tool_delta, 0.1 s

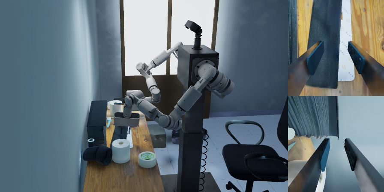R -218 768 1982, -100 7 7, -6 -100 6, 27. L -124 854 1646, -10 88 47, 99 8 7, 43. Camera 928, 0 34 94, 100 0 0

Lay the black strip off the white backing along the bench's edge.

R501500521493506494499 L513503532499504506497
